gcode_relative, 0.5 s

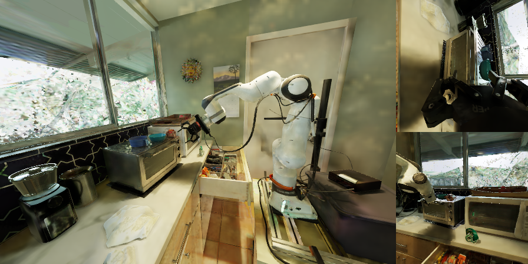R 615 42 283, 71 50 -49, 57 -2 82, 88. Camera 206 763 503, 36 -91 -22, -93 -36 -5

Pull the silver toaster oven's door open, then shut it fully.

G91 G1 X-0.3 Y0.5 Z-0.2 A0.0 B0.0 C0.0 S88.2
